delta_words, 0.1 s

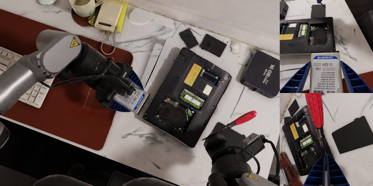R 204 988 48, -2 85 53, 49 47 -73, 4. L -21 989 160, 63 69 -36, -51 1 -86, 70. Camera 1075, 0 98 17, 100 0 0

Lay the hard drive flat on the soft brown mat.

R left 2 down 7 near 19 tipnear 8 cw 14 tipleft 11 close 4 L left 65 down 6 away 20 tipaway 2 tipleft 4 close 41
